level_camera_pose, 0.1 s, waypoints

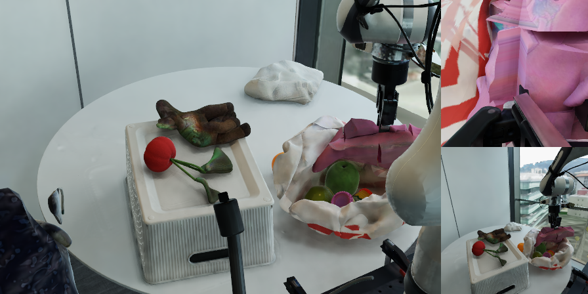R 357 805 1210, 0 98 -18, -12 -18 -98, 42. Camera 1017, 0 57 82, 100 0 0
R589701553500598482488482402042

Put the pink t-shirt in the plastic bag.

R591702549499600493486493401002
